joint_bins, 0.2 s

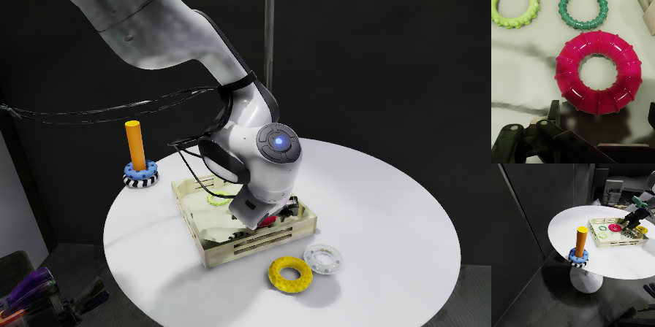R joints -3 39 -6 -111 73 147 58, 645 -51 30, 35 41 -84, 78 -63 1, 88. Camera 183 -484 522, 60 64 -47, 73 -68 0

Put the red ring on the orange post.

128 131 129 131 129 129 128 255
